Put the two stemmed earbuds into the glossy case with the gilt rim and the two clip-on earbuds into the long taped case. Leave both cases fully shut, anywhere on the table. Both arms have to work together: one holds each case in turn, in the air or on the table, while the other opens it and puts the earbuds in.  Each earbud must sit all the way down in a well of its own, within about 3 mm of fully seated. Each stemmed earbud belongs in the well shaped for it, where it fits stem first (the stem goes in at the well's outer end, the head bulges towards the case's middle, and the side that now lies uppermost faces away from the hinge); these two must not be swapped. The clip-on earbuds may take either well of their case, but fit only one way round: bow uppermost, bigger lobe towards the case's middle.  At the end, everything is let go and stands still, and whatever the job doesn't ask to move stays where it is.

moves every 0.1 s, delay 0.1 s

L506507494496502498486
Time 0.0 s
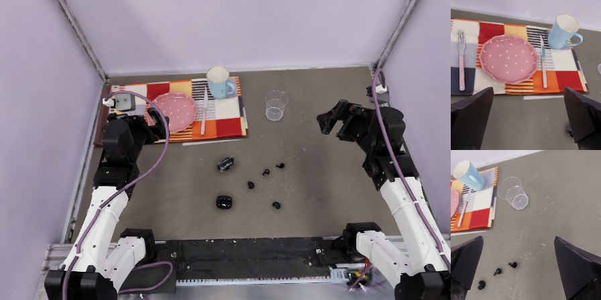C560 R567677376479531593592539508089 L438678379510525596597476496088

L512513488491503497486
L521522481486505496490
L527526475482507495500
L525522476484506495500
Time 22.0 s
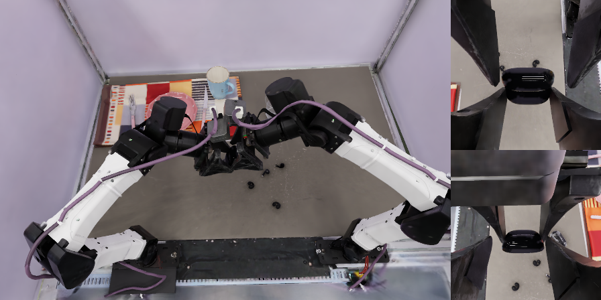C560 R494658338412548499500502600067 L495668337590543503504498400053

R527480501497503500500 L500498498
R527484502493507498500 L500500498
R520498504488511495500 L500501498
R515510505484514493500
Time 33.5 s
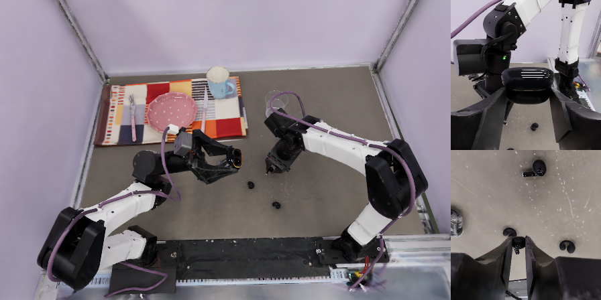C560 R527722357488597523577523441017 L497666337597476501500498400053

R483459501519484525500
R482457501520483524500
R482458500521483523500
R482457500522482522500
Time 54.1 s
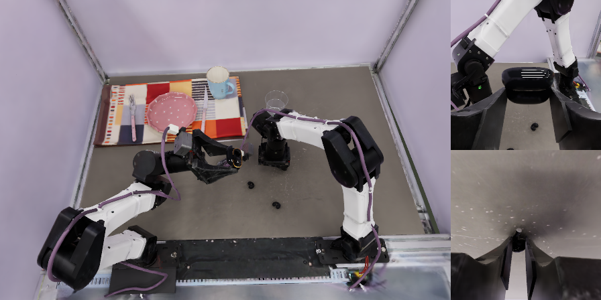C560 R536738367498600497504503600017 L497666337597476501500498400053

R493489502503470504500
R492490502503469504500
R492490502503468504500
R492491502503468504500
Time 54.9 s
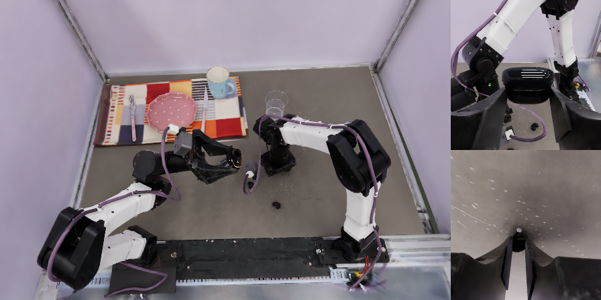C560 R538738365500600493454506588017 L497666337597476501500498400053

R488497507505485505500
R488497507505491505500
R488497507504494504500
R488497506504495504500
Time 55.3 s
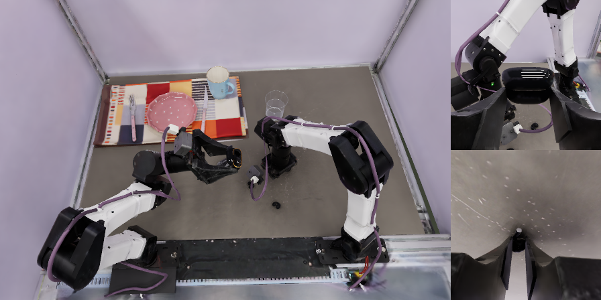C560 R538738364500600492444506582017 L497666337597476501500498400053

R488497506504496504500
R488497506504496504500
R488497506504496504500
R489497506504497504500
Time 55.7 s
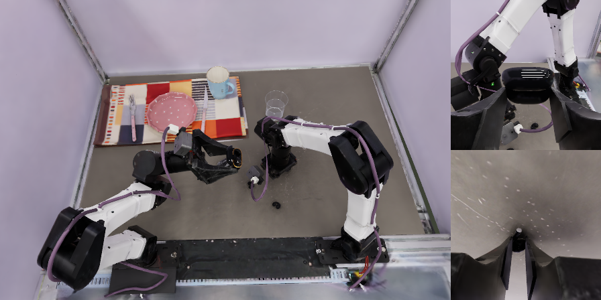C560 R538738365499600493442505581017 L497666337597476501500498400053

R492497504503499503500
R497497503
R500497501
R502497499
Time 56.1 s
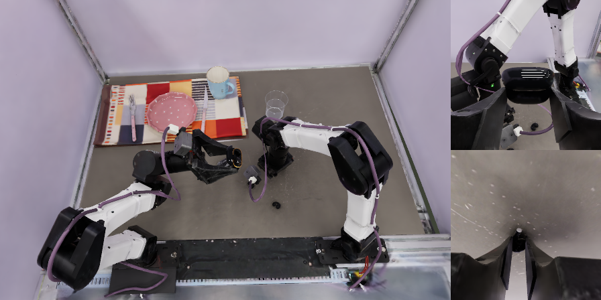C560 R535738366496600496440501580017 L497666337597476501500498400053

R502497499
R502498499
R502499499
R502500498
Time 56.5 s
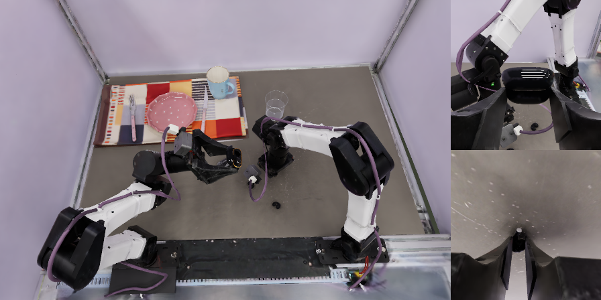C560 R534737367495600497440500580017 L497666337597476501500498400053

R502500498
R502500498
R502500499
hold
hold
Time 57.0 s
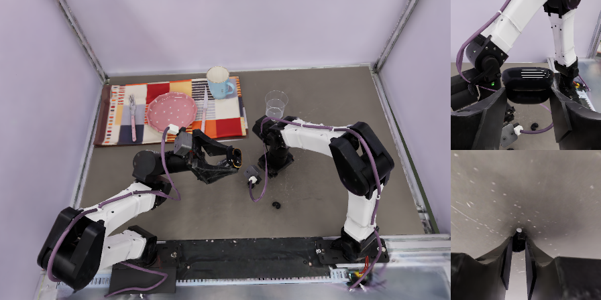C560 R535737366496600496440500580017 L497666337597476501500498400053

hold
hold
hold
R500500501500500500518
R500500501500500500518
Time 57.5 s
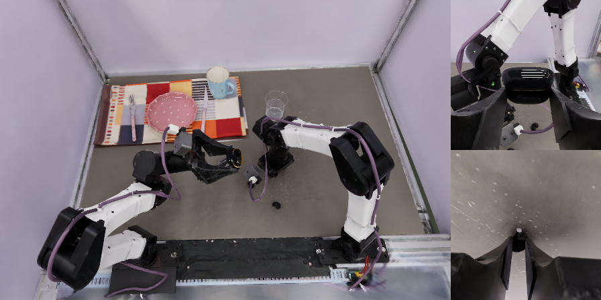C560 R535737366496600496440501580018 L497666337597476501500498400053

R500500501500500500515
hold
hold
hold
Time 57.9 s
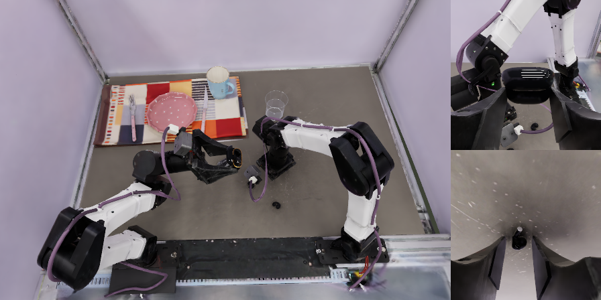C560 R535737366496600496440501580034 L497666337597476501500498400053

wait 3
R500494501
R500488501
R499480502500504500500
R498473503501508501500
R499476503501516500500
R500482501501522500500
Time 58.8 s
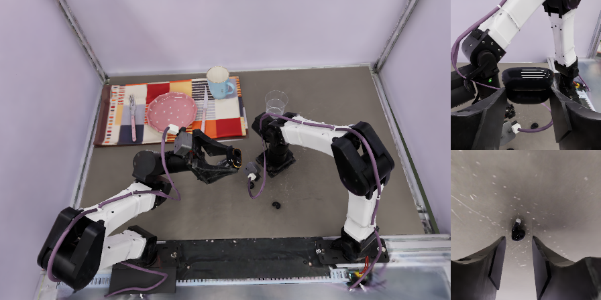C560 R534733367496600496443501582034 L497666337597476501500498400053

R501490500500527499500
R501496500500529498500
R501499502500530498500
R501502503500531498500
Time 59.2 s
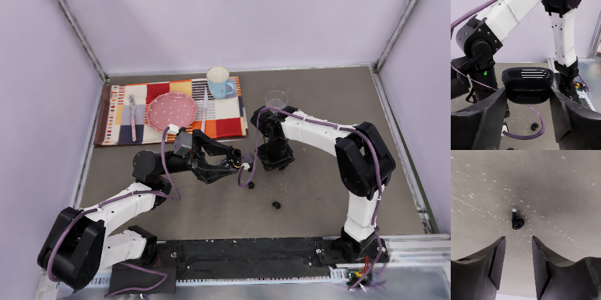C560 R534728367495600498463500593034 L497666337597476501500498400053

R502506503499532497500
R502508502499532497500
R503507503499532496500
R504507504499532496500
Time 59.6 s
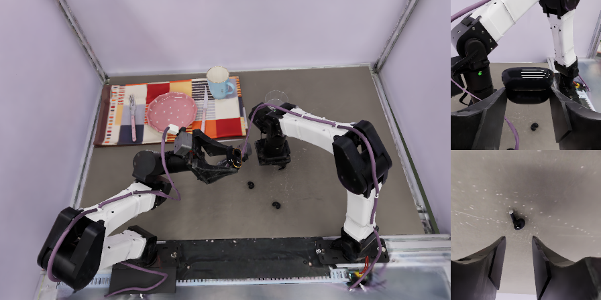C560 R533728368494600499490500599034 L497666337597476501500498400053

R504506505500532496500
R504507504500532497500
R504507504500532497500
R504506505500531496500
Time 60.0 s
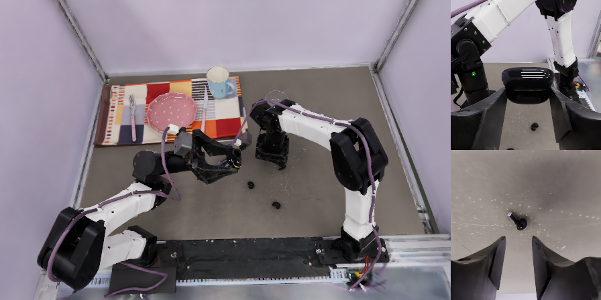C560 R533728368494600500515501599034 L497666337597476501500498400053

R503506506501531496500
R504507506501531496500
R505507505501532496500
R505507506501532496500
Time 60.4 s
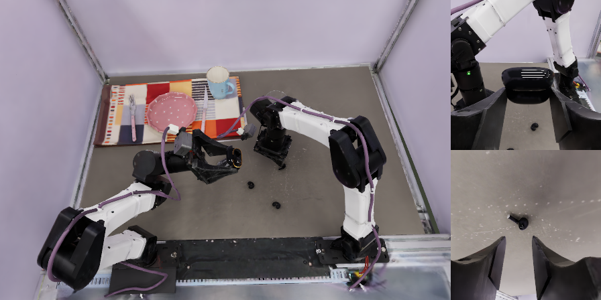C560 R534728369495600501545501589034 L497666337597476501500498400053

R504507506501532496500
R504507506501531496500
R504507506501531496500
R505507506501532496500
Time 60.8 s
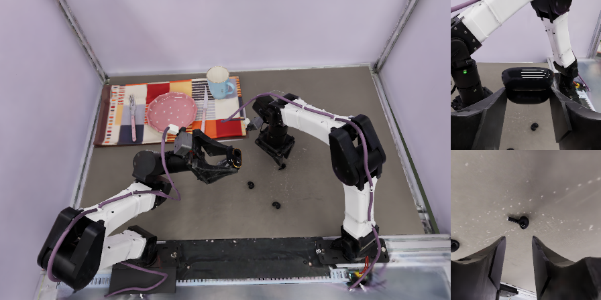C560 R535728370496600502569501572034 L497666337597476501500498400053

R505507506501532496500
R505507506501532496500
R505507506502531496500
R505508506502531496500
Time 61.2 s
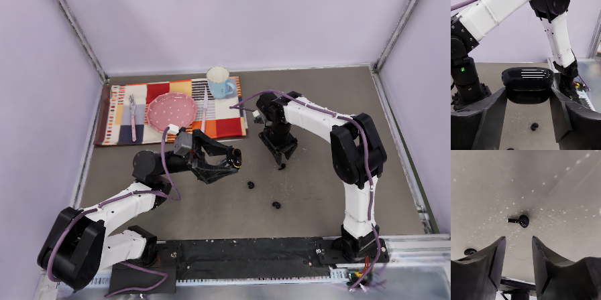C560 R536728370498600502587501549034 L497666337597476501500498400053

R506508506502531496500
R506508506502532496500
R507508505502532496500
R507508504502532496500
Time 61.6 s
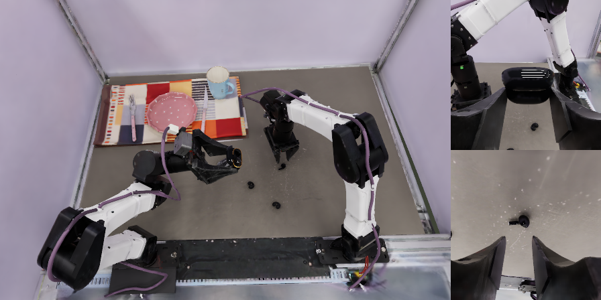C560 R536728370499600503596500527034 L497666337597476501500498400053

R507508503502531496500
R508508502502531496500
R508506503503531496500
R508504503504532497500
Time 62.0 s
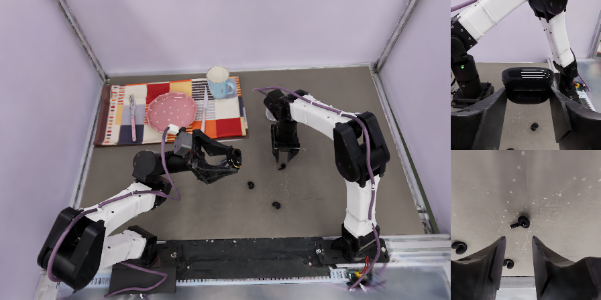C560 R537729370501600501600499495034 L497666337597476501500498400053

R508502504505532497500
R507500505506532497500
R506499507507532497500
R506500507507531497500
